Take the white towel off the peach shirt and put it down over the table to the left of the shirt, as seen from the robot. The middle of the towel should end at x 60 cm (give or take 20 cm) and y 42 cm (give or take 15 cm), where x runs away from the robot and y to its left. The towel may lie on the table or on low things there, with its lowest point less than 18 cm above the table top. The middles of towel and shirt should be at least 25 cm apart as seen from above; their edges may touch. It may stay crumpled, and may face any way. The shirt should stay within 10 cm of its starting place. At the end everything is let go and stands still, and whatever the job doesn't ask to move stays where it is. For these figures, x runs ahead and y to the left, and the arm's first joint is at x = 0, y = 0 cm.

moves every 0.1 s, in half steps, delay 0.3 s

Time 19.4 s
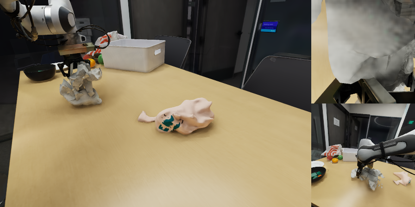C528 R408577450500600500416500445055e418476335

R505514512500504500526
R507510510500504500516
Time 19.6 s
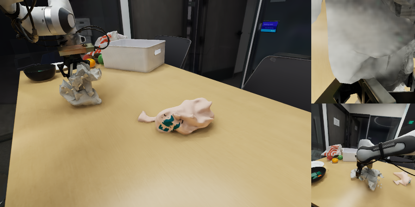C528 R407578451500600500417500445063e418477335

R507508510500504500507
R508508509
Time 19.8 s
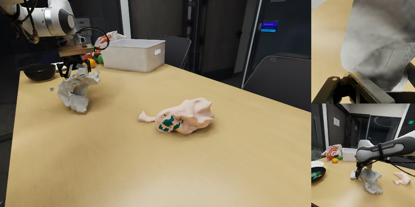C528 R407579451500600500417500445082e418478336

R505508506
R503506503
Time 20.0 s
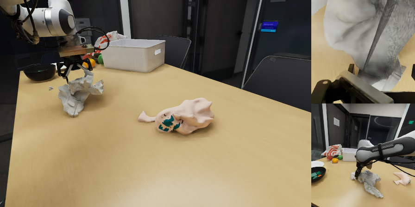C528 R407579451500600500416500446089e418478336

hold
hold
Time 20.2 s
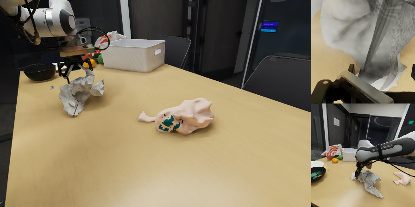C528 R408580452500600500416500446089e418479336

hold
hold
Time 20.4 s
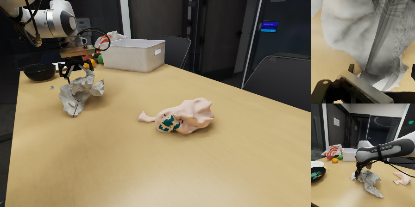C528 R408580452500600500416500446089e418480337

hold
hold
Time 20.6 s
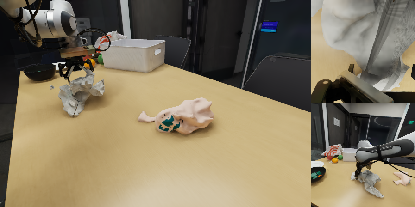C528 R408580452500600500416500447089e418480337

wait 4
R500480497
R500460497
R500424497
R500392497
R500368497
R500358497
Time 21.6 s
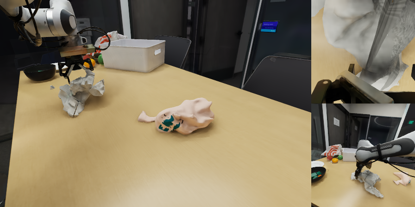C528 R408578452500600500416500446089e418479336

R499356496
R497360497
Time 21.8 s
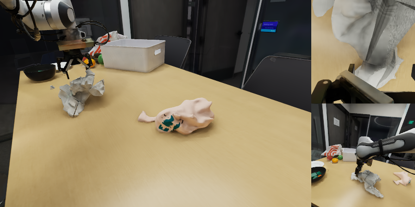C528 R408568452501600500415501447089e417476335

R496376498
R494392500
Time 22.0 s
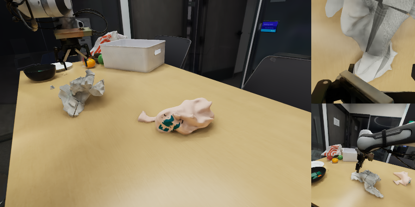C528 R408559452501600500415501447089e417474334

R491432502
R490468504
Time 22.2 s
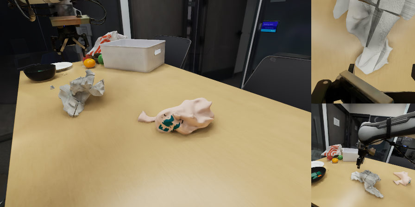C528 R409546452502600500415502447089e417472332

R488494505498496504500
R487504504498494504500
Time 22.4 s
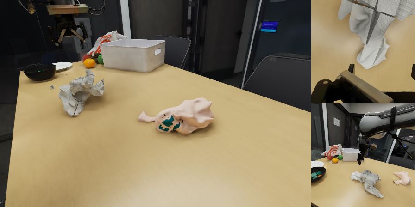C528 R409540452502600500415502448089e417471332

R487506506500494503500
R487506509501494504500
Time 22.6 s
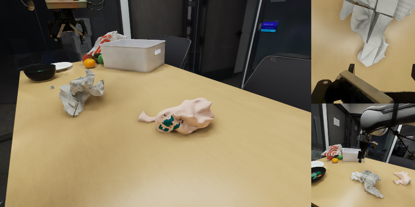C528 R409537451502600500415502448089e417471332

R488504508501496504500
R494502508
